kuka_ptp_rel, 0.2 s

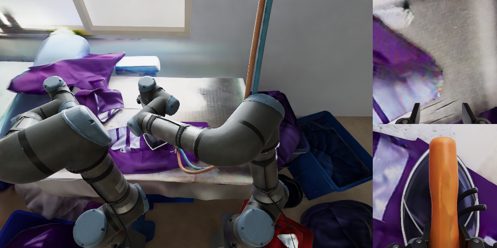R joints -39 -117 -91 -63 90 19, 509 121 108, 0 0 -100, 52 -85 0, 37. L joints -53 -102 -110 -58 90 231, 494 493 114, 0 0 -100, 25 97 0, 55. Camera -82 -28 992, 56 -2 -83, -1 -100 2

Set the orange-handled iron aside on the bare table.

R: PTP_REL {A1 0.02, A2 -0.02, A3 0.00, A4 0.10, A5 0.10, A6 -0.10}
R: GRIP(0.4)
L: GRIP(55.2)
